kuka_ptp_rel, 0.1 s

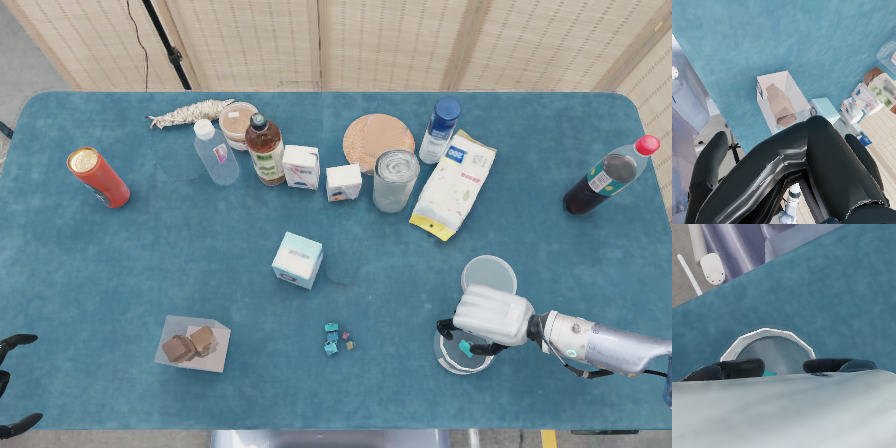R joints 52 -75 -22 -56 -118 72 39, 331 -216 76, -45 23 -87, 44 90 1, 31, tips -11 97 113, -24 124 138, -27 79 86, -39 82 70, -56 79 65. L joints 51 -110 -97 -101 37 -45 85, 243 406 205, 37 -54 -76, 91 5 41, 97, tips 14 75 133, 26 159 137, 30 80 88, 41 83 68, 58 79 64. Camera 235 -11 846, 36 2 -93, 4 -100 0

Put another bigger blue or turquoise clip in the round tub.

R: PTP_REL {A1 1.61, A2 -0.54, A3 0.72, A4 -1.15, A5 -0.16, A6 -1.18, A7 -2.27}
R: GRIP(37.9)
L: GRIP(100.8)
